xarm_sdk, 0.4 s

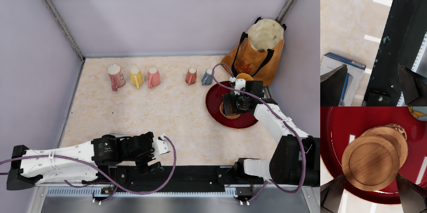R 306 -312 78, 55 11 -83, 19 -98 0, 86. L 60 85 123, 17 -58 -80, -96 -27 -1, 86. Camera -107 17 855, 49 4 -87, 1 -100 -4
right.set_servo_cartesian([306.1, -311.8, 78.3, -179.9, -34.2, 10.8])
right.set_gripper_position(835)
left.set_servo_cartesian([59.5, 85.2, 122.7, -179.6, -36.8, -74.7])
left.set_gripper_position(840)

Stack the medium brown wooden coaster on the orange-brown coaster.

right.set_servo_cartesian([317.8, -325.2, 81.2, -179.8, -37.2, 10.2])
right.set_gripper_position(437)
left.set_servo_cartesian([59.5, 85.3, 122.5, -179.6, -36.7, -74.7])
left.set_gripper_position(849)
